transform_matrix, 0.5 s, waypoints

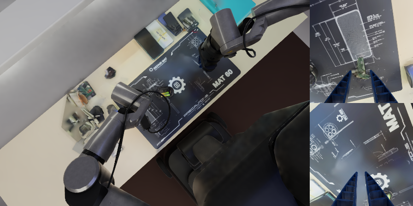R 315 -210 106, 2 2 -100, -86 50 -1, 14. L 359 126 49, 0 0 -100, 26 97 0, 34. Camera 246 111 883, 8 -6 -99, -64 -76 -1
right matrix: -0.503 -0.864 0.017 0.315 -0.864 0.503 0.015 -0.210 -0.022 -0.007 -1.000 0.106; gripper: 0.014
left matrix: -0.966 0.258 0.001 0.359 0.258 0.966 0.001 0.126 -0.001 0.002 -1.000 0.049; gripper: 0.034

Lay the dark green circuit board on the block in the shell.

right matrix: -0.503 -0.864 0.016 0.315 -0.864 0.504 0.015 -0.210 -0.022 -0.006 -1.000 0.106; gripper: 0.015
left matrix: -0.964 0.265 -0.001 0.360 0.265 0.964 -0.002 0.125 0.001 -0.002 -1.000 0.020
